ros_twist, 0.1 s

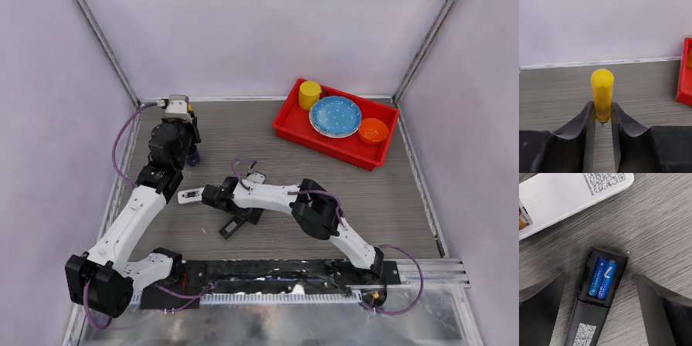R 212 75 20, 43 -25 -87, -48 -88 1, 76. L 381 224 318, 99 -7 -7, -7 -100 -1, 15. Camera -166 16 953, 49 1 -87, -1 -100 -2

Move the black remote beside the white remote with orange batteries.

right_twist: {linear: {x: 0.000, y: 0.000, z: 0.000}, angular: {x: 0.00, y: 0.00, z: 0.00}}
right_gripper: {position: 0.072}
left_twist: {linear: {x: 0.000, y: 0.000, z: 0.000}, angular: {x: 0.00, y: 0.00, z: 0.00}}
left_gripper: {position: 0.000}
